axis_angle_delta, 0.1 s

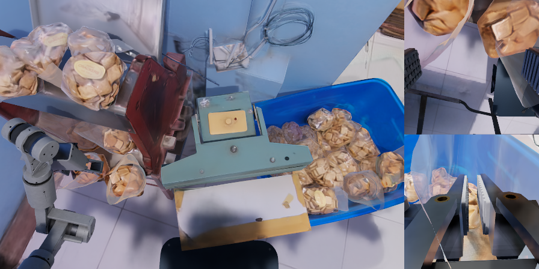R 515 -730 -177, 88 -1 -47, -9 -98 -16, 8. L 376 429 78, -1 -1 -100, 1 -100 1, 81. Camera 191 74 896, 36 2 -93, 4 -100 0

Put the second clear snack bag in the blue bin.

right position: -0.2 0.1 -0.2; rotation: 0.10 0.85 0.52 0.8; gripper: 0.5
left rotation: -0.43 -0.89 -0.16 0.1
